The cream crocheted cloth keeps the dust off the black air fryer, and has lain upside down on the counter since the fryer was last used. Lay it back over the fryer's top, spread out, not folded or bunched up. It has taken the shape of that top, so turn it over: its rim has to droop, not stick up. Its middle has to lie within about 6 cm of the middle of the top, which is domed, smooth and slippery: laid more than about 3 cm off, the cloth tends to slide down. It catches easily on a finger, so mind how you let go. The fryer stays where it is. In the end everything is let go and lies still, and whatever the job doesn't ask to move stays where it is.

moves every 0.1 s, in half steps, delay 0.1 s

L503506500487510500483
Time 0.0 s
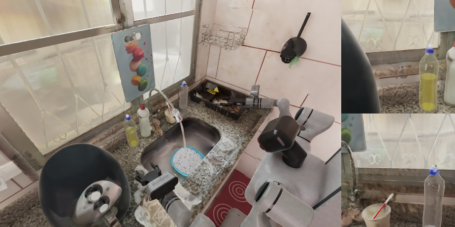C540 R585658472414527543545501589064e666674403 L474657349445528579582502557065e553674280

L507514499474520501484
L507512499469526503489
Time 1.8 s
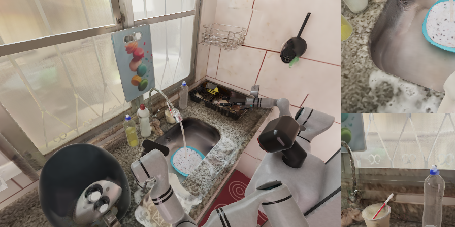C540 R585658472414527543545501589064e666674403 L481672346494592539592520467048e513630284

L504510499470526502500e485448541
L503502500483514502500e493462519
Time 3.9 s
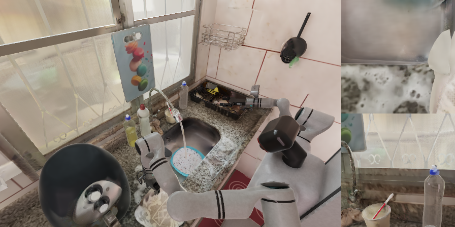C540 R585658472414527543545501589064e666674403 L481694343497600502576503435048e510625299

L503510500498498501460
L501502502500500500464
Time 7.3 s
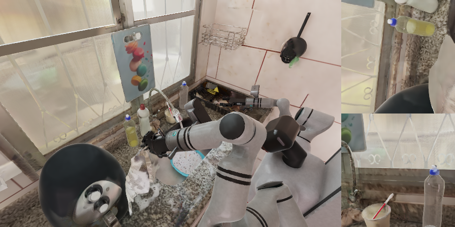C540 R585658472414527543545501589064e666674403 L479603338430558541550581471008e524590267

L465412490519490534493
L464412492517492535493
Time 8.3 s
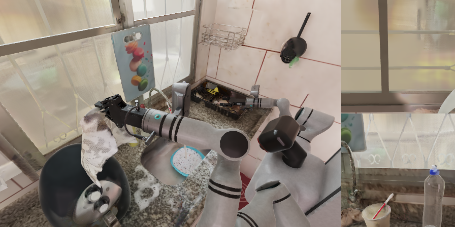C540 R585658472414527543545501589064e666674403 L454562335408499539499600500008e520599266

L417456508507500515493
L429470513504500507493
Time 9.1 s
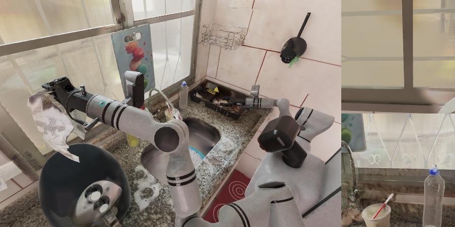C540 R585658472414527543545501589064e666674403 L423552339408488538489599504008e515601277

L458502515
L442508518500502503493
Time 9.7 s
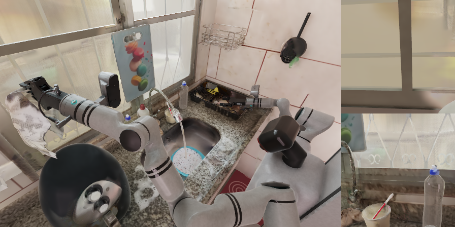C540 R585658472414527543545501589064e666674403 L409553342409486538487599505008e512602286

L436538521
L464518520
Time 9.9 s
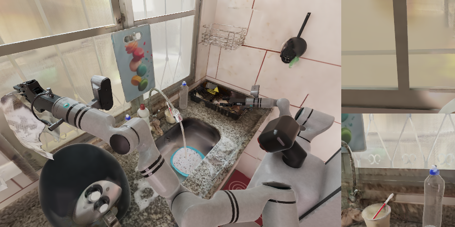C540 R585658472414527543545501589064e666674403 L402557343408486538487599504008e512602290

L470528518
L463546516
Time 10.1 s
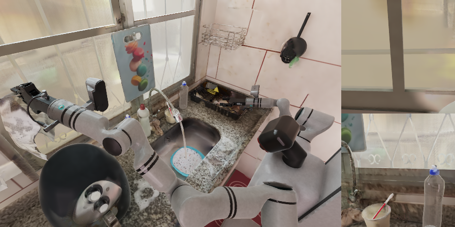C540 R585658472414527543545501589064e666674403 L398559345409485538486599505008e511603294

L455566515499500496493
L472566513499502493493
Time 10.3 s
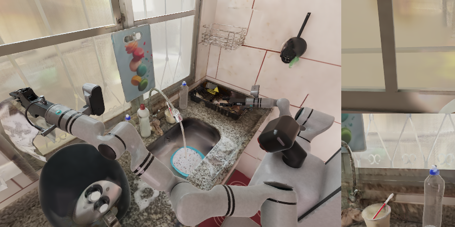C540 R585658472414527543545501589064e666674403 L393566346408487538487599503008e511604296

L491568511501502492493
L493574504498500491493
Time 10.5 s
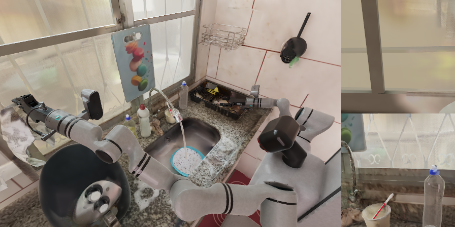C540 R585658472414527543545501589064e666674403 L392570347408488538489599505008e511605297

L497580500493500492493
L504580499495500491493
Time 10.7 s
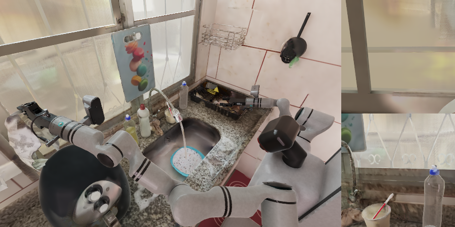C540 R585658472414527543545501589064e666674403 L392579348408492539492600504008e510610294

L506576495495500491493
L522568492493500492493
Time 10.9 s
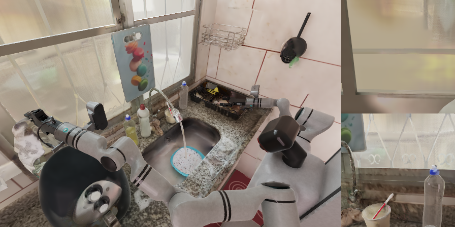C540 R585658472414527543545501589064e666674403 L393585347408494539495600503008e510613292

L541560489496500493493
L537552484495498494493
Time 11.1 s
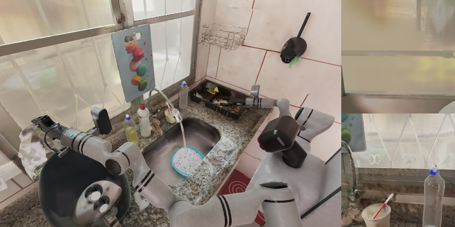C540 R585658472414527543545501589064e666674403 L398591347408497540498600502008e511619287

L541544478496496495493
L557532477497496497493
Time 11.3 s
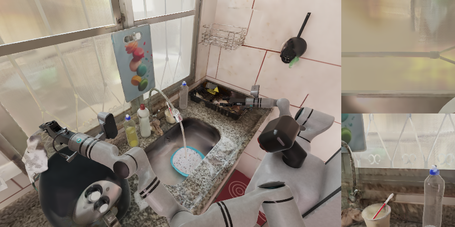C540 R585658472414527543545501589064e666674403 L401595346408499539499600501008e511622284

L547526478
L546520474497496497493
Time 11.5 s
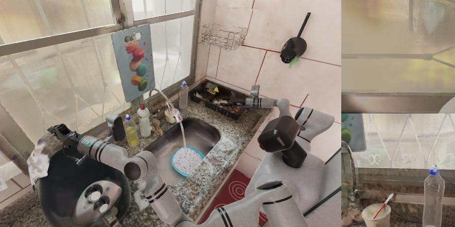C540 R585658472414527543545501589064e666674403 L407597344408499539499600500008e513626280

L556512470499496496493
L546506474
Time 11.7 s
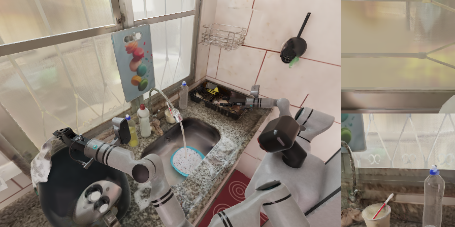C540 R585658472414527543545501589064e666674403 L412598342407501538501600500008e514628276

L544508465
L554506462497496497493e518516466
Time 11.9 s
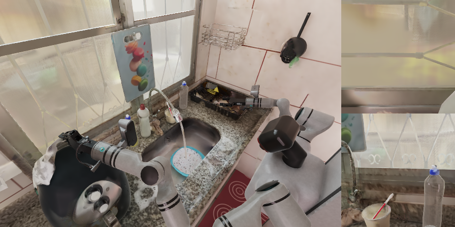C540 R585658472414527543545501589064e666674403 L418599339407501537501600500008e516629272

L541506468e515512477
L539512466499496496493
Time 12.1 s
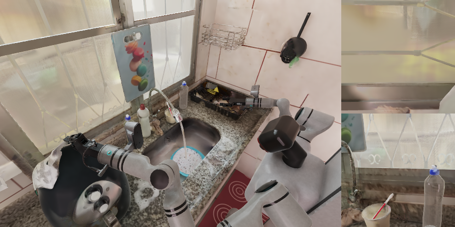C540 R585658472414527543545501589064e666674403 L423599336407502536502600499008e518631269

L546520458
L535514467
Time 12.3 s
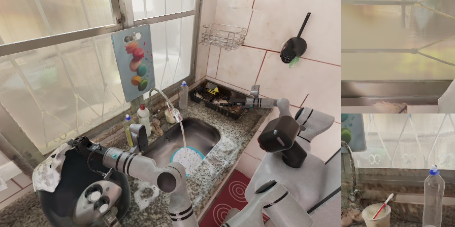C540 R585658472414527543545501589064e666674403 L428600332407503536503600499008e520632266

L528520471499496498493
L530522477500496497493
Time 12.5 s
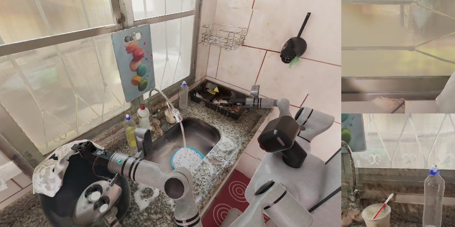C540 R585658472414527543545501589064e666674403 L430601330406504535503600498008e522632264

L525522476
L518516482
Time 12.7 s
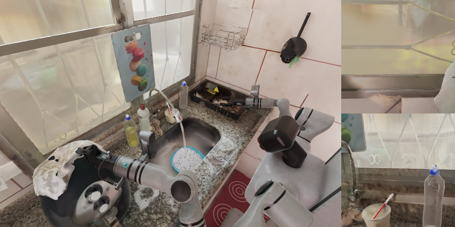C540 R585658472414527543545501589064e666674403 L433603328406504534504600498008e523634262

L515514487
L512512490
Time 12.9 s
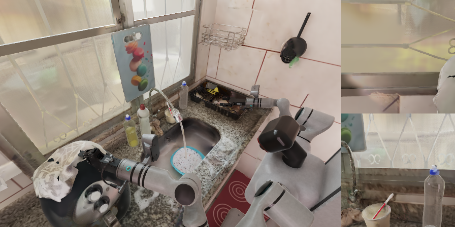C540 R585658472414527543545501589064e666674403 L436605326406505534504600498008e525635260

L511512491500498500493
L511510491
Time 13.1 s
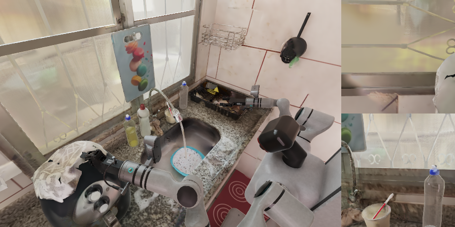C540 R585658472414527543545501589064e666674403 L437606326406505534504600498008e526636260

L511510491
L511510491
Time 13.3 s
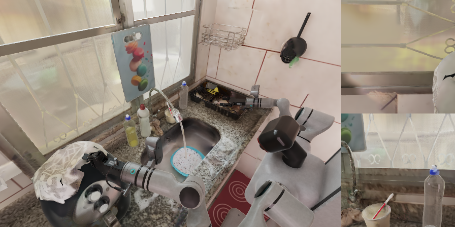C540 R585658472414527543545501589064e666674403 L438607325406504533504600498008e527637259

L509510492
L503506495
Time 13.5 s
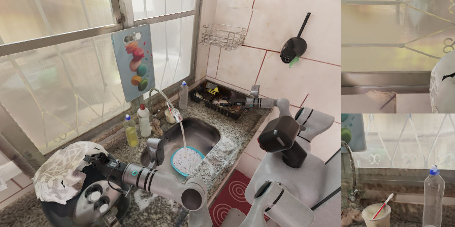C540 R585658472414527543545501589064e666674403 L439608325406505533504600498008e528638259

L500502494
hold
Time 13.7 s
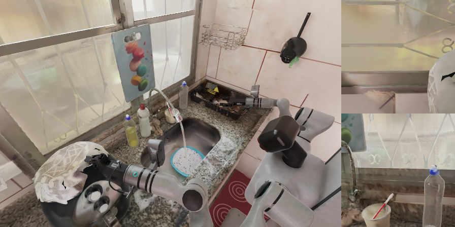C540 R585658472414527543545501589064e666674403 L439608325406505533504600498008e528638258

hold
hold
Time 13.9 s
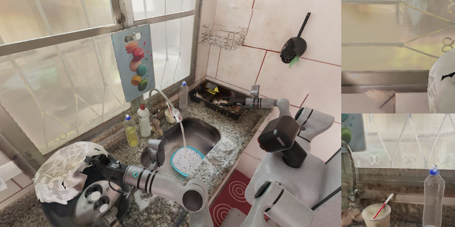C540 R585658472414527543545501589064e666674403 L439608324406504533504600498008e528638258

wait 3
L504514502500500497493
L508526503
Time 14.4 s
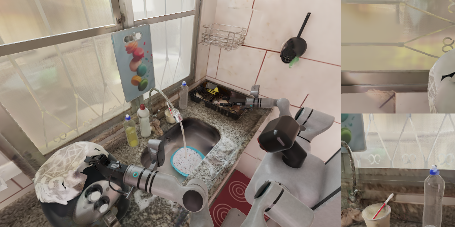C540 R585658472414527543545501589064e666674403 L439608324406505533505600499008e528639258

L510534502499502496493
L510534502499504496493
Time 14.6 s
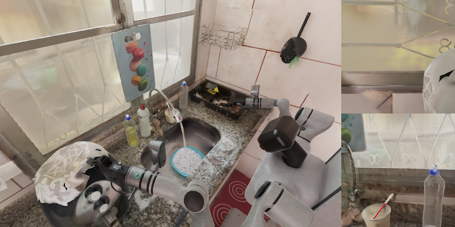C540 R585658472414527543545501589064e666674403 L440611325406506533505600498008e529640258

L505520503499502498527
L503508503499502498527
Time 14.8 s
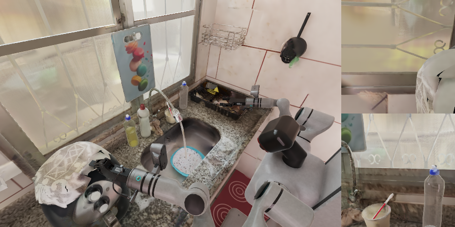C540 R585658472414527543545501589064e666674403 L441614325406507534507600498010e530641257

L501502502500500500521
L500498500500500500505
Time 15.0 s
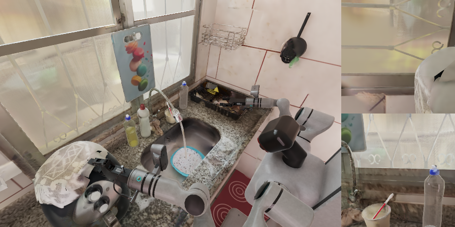C540 R585658472414527543545501589064e666674403 L441614325406507534507600498031e531642257

hold
hold
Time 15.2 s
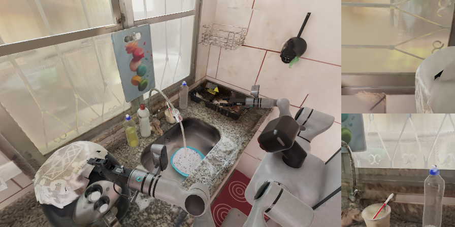C540 R585658472414527543545501589064e666674403 L441614325406507534507600498034e531642257

hold
L513510497498500494500
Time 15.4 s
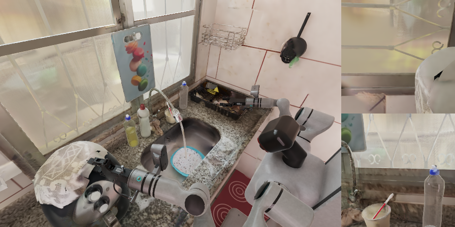C540 R585658472414527543545501589064e666674403 L441614325406507535507600498034e531641257

L526520493495500491500
L540522495493502485500
